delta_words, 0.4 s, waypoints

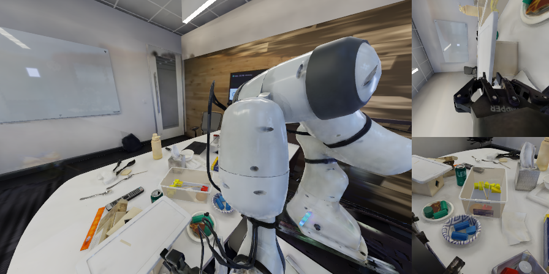R -113 505 228, -80 22 55, 18 98 -13, 35. Camera 649, 1 34 94, 100 -3 0

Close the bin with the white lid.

R left 20 down 10 away 8 ccw 1
